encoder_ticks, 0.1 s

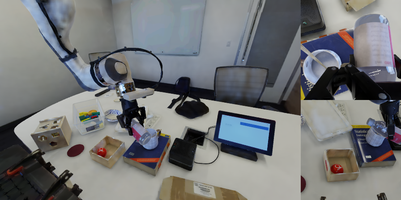R joints -5 27 -13 -125 -32 141 -64, 473 -225 210, -22 -38 -90, -95 31 10, 62. Camera 115 -494 594, 78 42 -46, 46 -89 -3
1995,2361,1902,628,1688,3648,1315,62

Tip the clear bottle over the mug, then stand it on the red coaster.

1943,2317,1962,567,1777,3693,1211,21
